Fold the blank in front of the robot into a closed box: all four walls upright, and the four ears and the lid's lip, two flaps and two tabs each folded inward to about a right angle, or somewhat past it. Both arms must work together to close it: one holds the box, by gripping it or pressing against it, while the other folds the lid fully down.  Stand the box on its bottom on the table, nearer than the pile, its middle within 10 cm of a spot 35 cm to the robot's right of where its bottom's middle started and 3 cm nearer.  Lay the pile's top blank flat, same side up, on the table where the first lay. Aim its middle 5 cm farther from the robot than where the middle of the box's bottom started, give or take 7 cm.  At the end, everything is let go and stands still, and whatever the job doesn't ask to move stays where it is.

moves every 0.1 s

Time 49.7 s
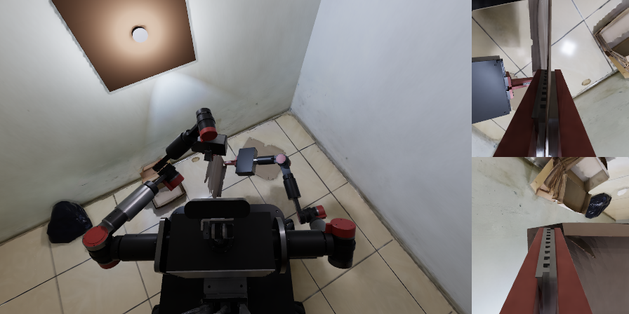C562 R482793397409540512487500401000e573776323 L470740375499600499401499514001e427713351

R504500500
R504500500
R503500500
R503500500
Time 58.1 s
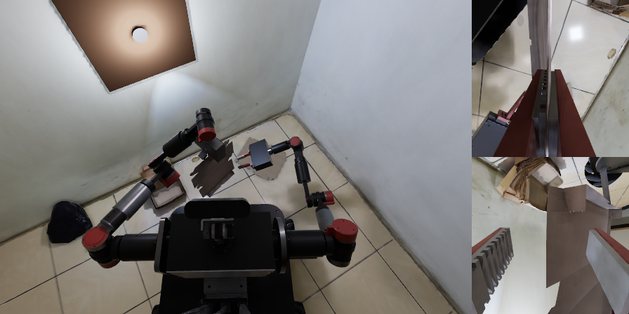C562 R498783392411542483513487402049e581766338 L470740375499600500426500567001e424711353

R486502499 Le505504497
R486502499 Le505505497
R486502498
R486502498
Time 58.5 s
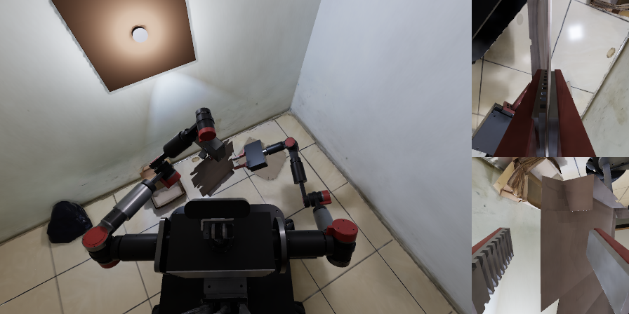C562 R492784391411542483513488402049e577766338 L470739375500600500426500567001e424711353

R486501498
R489501499
R496501498500500500460
R500500496500500500460
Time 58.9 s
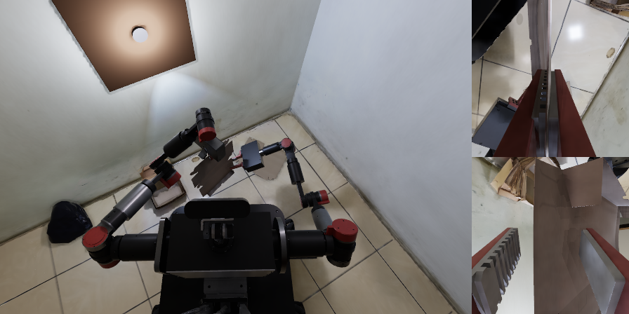C562 R488784390411542483513488402033e575766337 L470739376500600500425499567001e425711352

R500499496500501499468 L500500500500498500500
R498499496500501499481 L500500500500496500500
R496500499501503499493 L500500500501492500500
R495500503502505498500 L500500500500488500500
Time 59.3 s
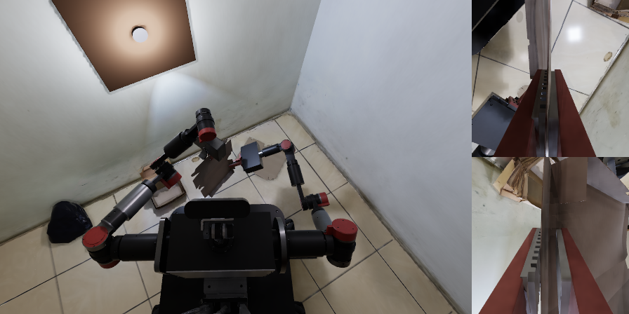C562 R487784390411543486510489401008e575768335 L470739376499600501420499560001e425712352

R493500505503505498500 L500500500500485500500
R491500507504506498500 L500500500500483500500
R491500508504507498500e491506491 L500500500500483500500
R491500507504506499500e491506491 L501500500500483500500
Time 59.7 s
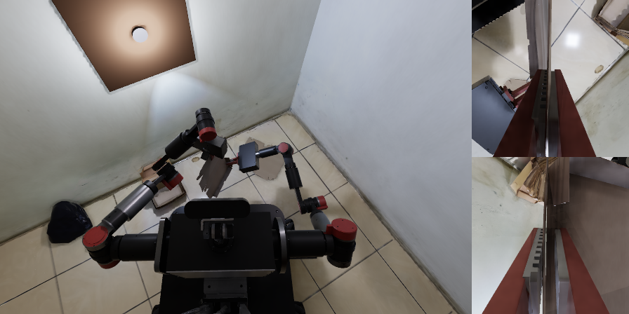C562 R484784393411546498500495400007e574770332 L470739376499600500407499538001e427713351

R489500506504506499500 L501500500500483500500
R489500506504507499500 L500500500500483500500
R489500505504506499500 L500500500500483500500
R489500505504506499500 L500500500500483500500
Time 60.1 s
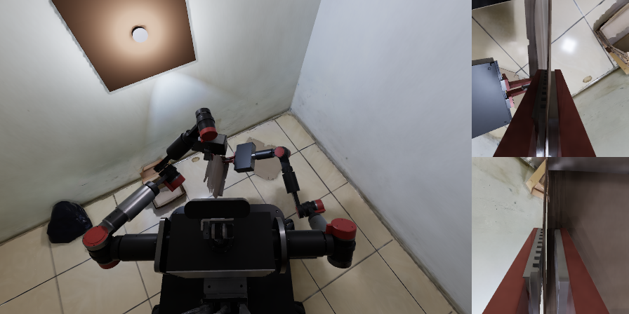C562 R479784396412547510490501401007e571773328 L470739376499600501401499513001e428714351

R494500502502504500500 L500500500500490500500
R500500500500501500508
R502499500500500500509 Le495497503
R504498499 Le494497504
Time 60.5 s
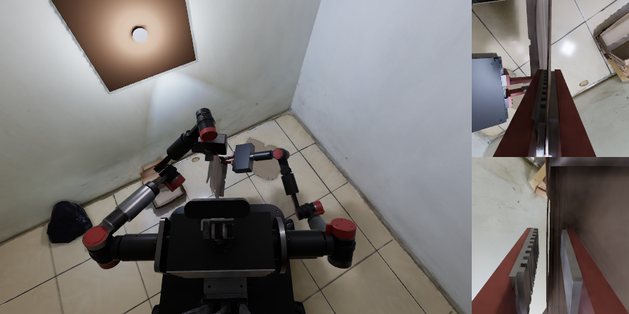C562 R478784396412547512488503401015e571774326 L470740375499600500400499507001e428714351

R507496498
R508496499
R507497499
R506497499
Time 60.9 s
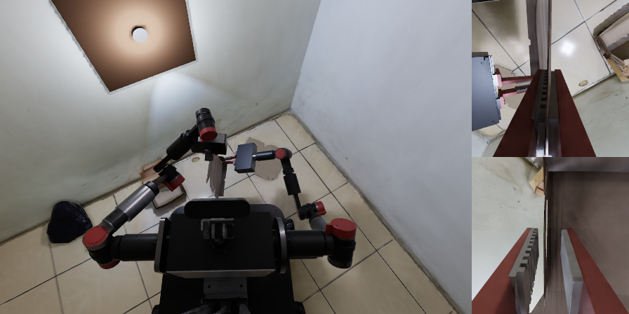C562 R481782395413547512488503401015e573774326 L470740375499600500400499507001e428714351

R505497499
R504497499
R504498499
R504498499
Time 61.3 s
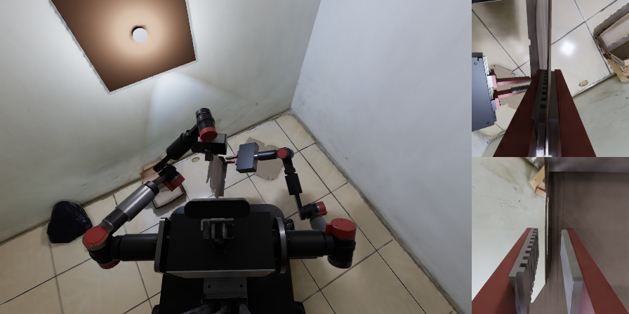C562 R483781395413547512488503401015e574774326 L470740375499600500400499507001e428714351

R504498499
R503499499
R503499500
R503498500
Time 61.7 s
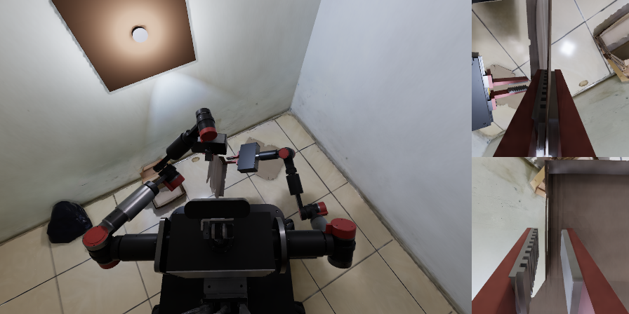C562 R485781394413547512488503401015e575774326 L470740375499600500400499507001e428714351

R502498499
R502499499
R503499500
R503499500
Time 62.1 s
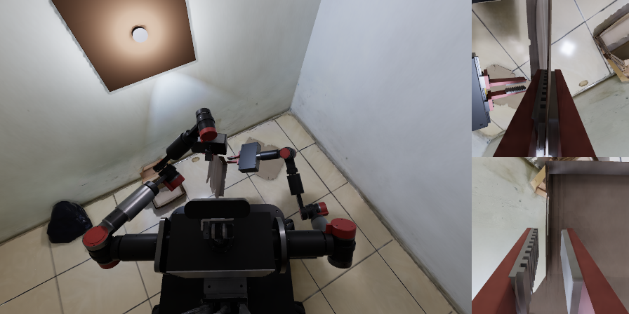C562 R486780394413547512488503401015e575774326 L470740375499600500400499507001e428714351

R502498499 Le496498502
R502498499 Le496498502
R502499499
R502499500
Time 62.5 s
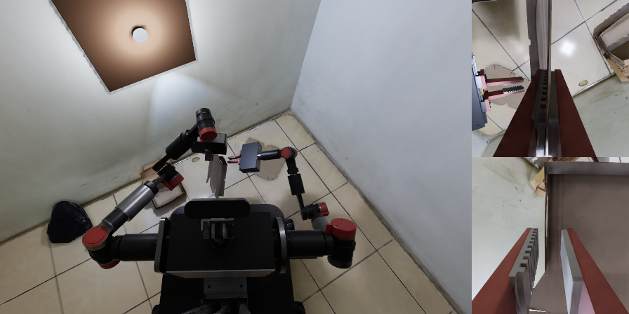C562 R487779394413547512488503401015e576774326 L470740375499600500400499507001e427713351

R502499500
hold
hold
hold
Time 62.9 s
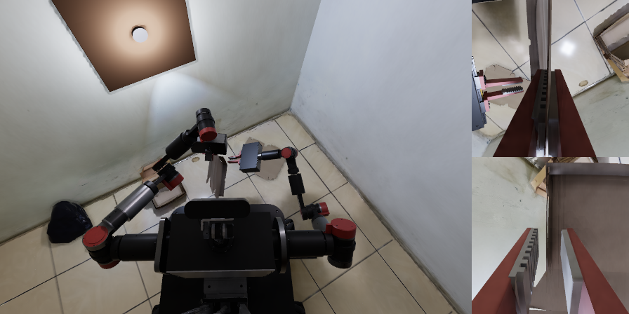C562 R487779394413547512488503401015e576774326 L470740375499600500400499507001e427713351

hold
R504495500499498503540 L500500500500505500500
R507490500499496506540 L500500500500511500500
R508488501499495507538 L500500500500512500500
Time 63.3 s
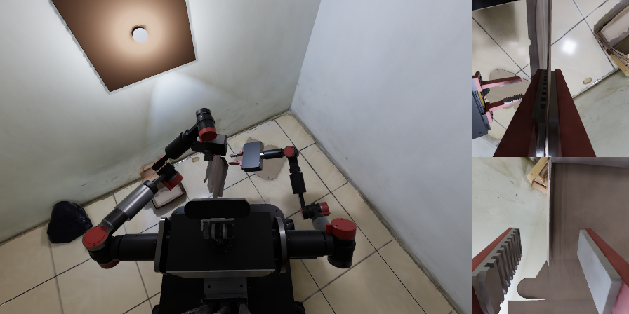C562 R489777394410542507492500400043e577774327 L470740375499600500402499517001e426713352

R508488501499495506526 L500500500500512500500
R507490501499496505514 L500500500500510500500
R507490501499496506500 L500500500500510500500
R507489501499496507500 L500500500500512500500
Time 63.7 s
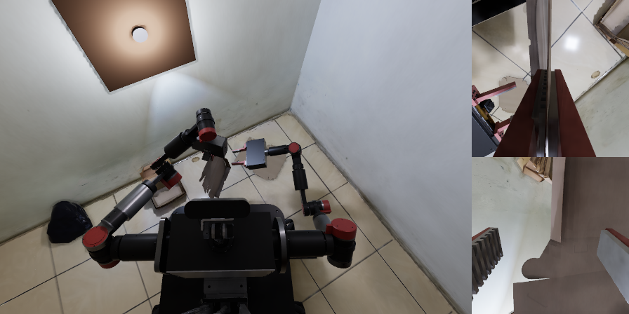C562 R492772394406534500499498400063e578772330 L470740375499600500406499534001e425712352

R507488502499496506500 L500500500500512500500
R508488501499495506500 L500500500500512500500
R507490501500496506500 L500500500500510500500
R507491501500496506500 L500500500500510500500
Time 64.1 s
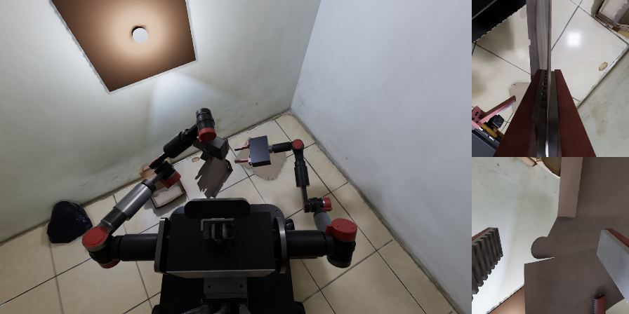C562 R495768395403525493506497400063e579769334 L471740375499600500413500550001e424711353

R508489501499496506500 L499500500500512500500
R508488501499496506500 L499500500500512500500e503503498
R508488501499495507500 L500500500500512500500e504503498
R507490501499496506500 L501500500500510500500
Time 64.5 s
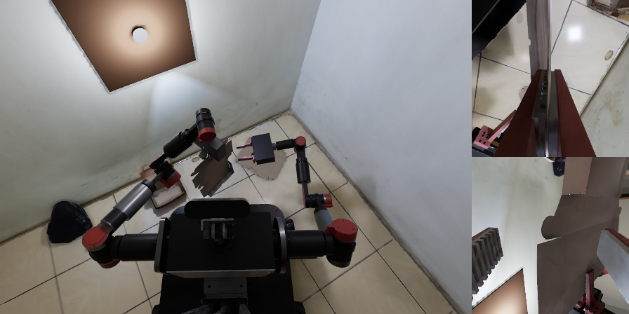C562 R499763395402515486513495401063e579766337 L470739375499600501424499565001e425711352

R497495500 L500500500500505500500
R488499499
R486501499
R486501499
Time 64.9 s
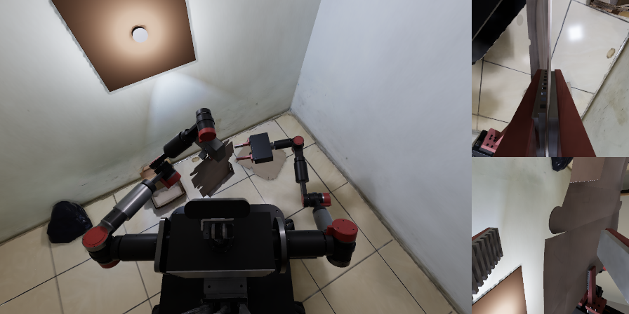C562 R495762395402513486514496401063e577765338 L470739375499600500426499567001e425711352

R486500499
R489501499
R489501499
R487501498
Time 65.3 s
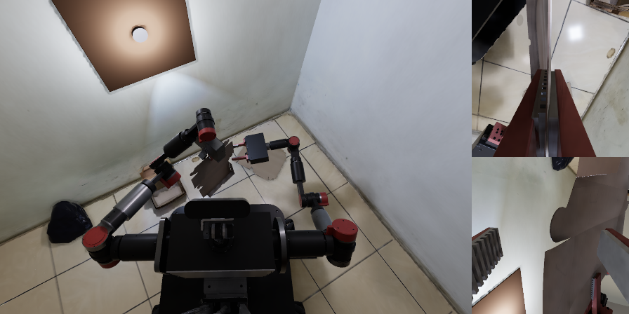C562 R490762395402513486514496401063e574765337 L470739375499600500426499567001e425711353

R486501498
R486500499
R486500499
R488501499
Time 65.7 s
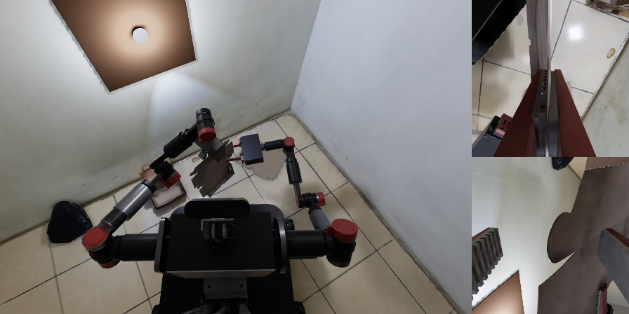C562 R484762394402513486514496401063e571766337 L470739375499600500426499567001e425711353

R495500496500500500460
R501500493500500500460
R500500493500501500460 L500500500500498500500
R498500494500501499466 L500500500500496500500
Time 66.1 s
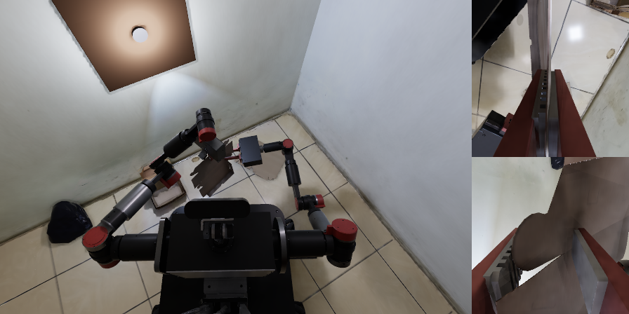C562 R483762391402514486513496401023e570768334 L470739375499600500425499566001e425711352

R496500496501503499478 L500500500500492500500
R494500498501505500490 L500500501500487500500
R493501501501506500500 L500500500500485500500e507505496
R492500505502507499500 L500500500500483500500e507505496
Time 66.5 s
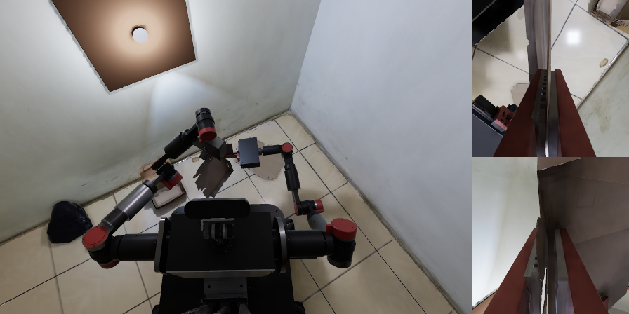C562 R481762391401515495505498400006e569771330 L470739376499600500413499550001e426712352

R491500505502507499500 L500500500500482500500
R491500505501507500500e489507487 L500500500500483500500
R490500504501507500500e488507486 L501500500500483500500
R490500503502507500500 L500500500500482500500
